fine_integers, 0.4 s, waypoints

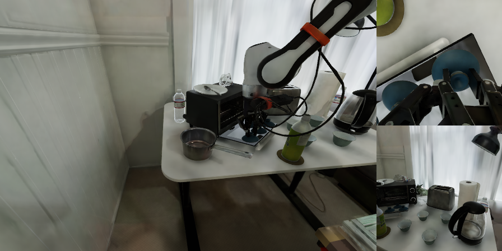R 437 319 83, -9 -10 -99, -10 99 -9, 27. Camera -75 690 433, 86 -16 -48, -17 -98 1
43670,31853,8286,1417,-30352,1518,2705

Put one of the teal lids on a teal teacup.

44547,26720,13877,1398,-30671,1209,0
